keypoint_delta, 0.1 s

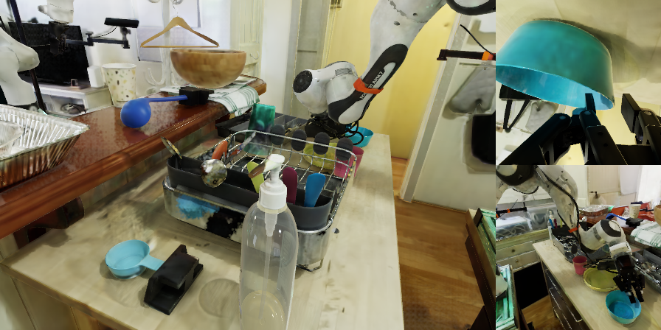R 366 342 1031, 60 58 55, -77 24 59, 29. Camera 390, 2 44 90, 100 -3 0

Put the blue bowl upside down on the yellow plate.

R501500500478507516523493482
